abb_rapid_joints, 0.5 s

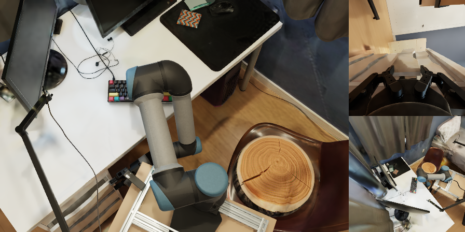R joints -141 -8 127 -136 -20 112, 400 93 -189, 52 85 -10, 13 3 99, 78. Camera -20 354 1603, 16 -35 -92, -91 -41 0
MoveAbsJ [-140.6,-8.1,126.8,-136.0,-20.0,111.9], vmax, fine, tool0;
g_MoveTo 78.0;

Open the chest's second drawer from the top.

MoveAbsJ [-142.6,-6.5,128.6,-137.8,-22.1,110.4], vmax, fine, tool0;
g_MoveTo 77.9;
